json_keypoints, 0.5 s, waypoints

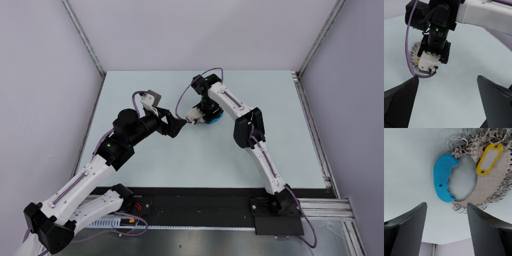R 440 -65 59, 4 -4 -100, 77 64 0, 58. L 258 96 301, 73 -67 -14, -63 -74 25, 85. Camera -171 14 939, 51 2 -86, 2 -100 -2
{"right": {"points": [435.4, -60.5, 178.8, 409.7, -90.3, 58.9, 469.5, -40.2, 59.0]}, "left": {"points": [170.0, 176.4, 318.2, 224.9, 57.6, 314.1, 290.4, 134.9, 288.0]}}

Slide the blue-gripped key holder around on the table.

{"right": {"points": [433.6, -65.0, 164.6, 408.3, -90.5, 44.9, 462.1, -45.4, 44.5]}, "left": {"points": [170.0, 176.3, 318.3, 224.9, 57.6, 314.2, 290.4, 134.9, 288.1]}}
